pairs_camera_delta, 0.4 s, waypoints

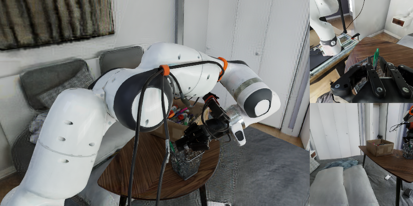R 86 147 710, -88 46 11, -11 -43 90, 25. Camera 581, -3 -89 -46

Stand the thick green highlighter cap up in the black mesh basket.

position x=+26 y=-26 z=-3 rotation rx=+1.4 ry=-0.7 rz=-2.3
